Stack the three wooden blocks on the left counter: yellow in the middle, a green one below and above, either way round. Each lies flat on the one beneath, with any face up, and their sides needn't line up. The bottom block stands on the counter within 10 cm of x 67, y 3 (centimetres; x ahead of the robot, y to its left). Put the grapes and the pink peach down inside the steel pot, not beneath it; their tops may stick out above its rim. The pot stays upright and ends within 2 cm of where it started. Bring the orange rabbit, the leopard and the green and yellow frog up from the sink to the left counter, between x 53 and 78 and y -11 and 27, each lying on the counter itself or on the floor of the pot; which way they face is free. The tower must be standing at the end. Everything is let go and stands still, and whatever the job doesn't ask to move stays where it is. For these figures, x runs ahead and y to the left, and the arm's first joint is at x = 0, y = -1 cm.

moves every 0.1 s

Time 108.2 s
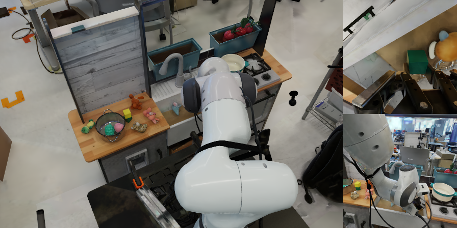C552 R548802506512594532401509512029e534667401

R500502498
R500501498
R500500498
R500500498
R500500498
R500500498
R500500498
R500500498
R500500498
R500500498
R500500498
R500500498
R500500498
R500500498
R500500498
R500500498
R499485494
R497469491
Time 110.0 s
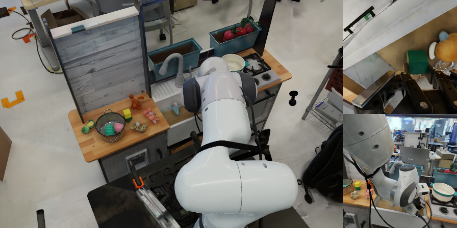C552 R548802505512594531401509511029e534665401

R496445488
R494420489
R480407486
R466403479502499501490
R448412471503498501490
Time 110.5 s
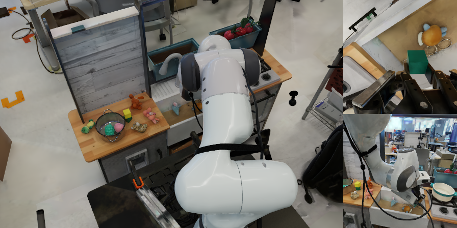C552 R544781502511595530401508510029e531644401

R438423464503499501490
R432436462504500501490
R431445463504501501490
R431451466505502501490
R431455470506503501490
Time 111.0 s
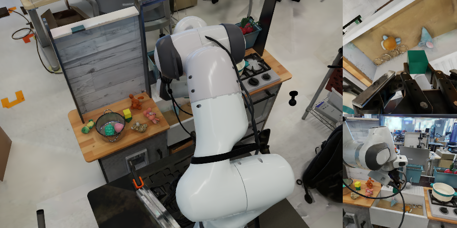C552 R516764488507595530400505506029e516622394

R431459472507503501490
R430462474507503502490
R429466476507502502490
R428468478507502503490
R424469484508502503490
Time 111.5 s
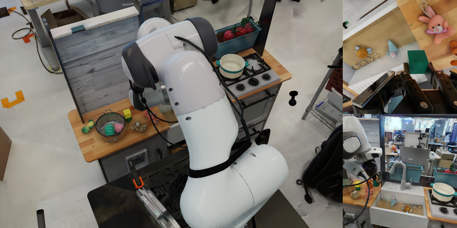C552 R487758474505595532400504505029e498614383

R420468490508502503490
R417470491508503503490
R416471490507503503490
R425475491505503502490
R432478495505503502490
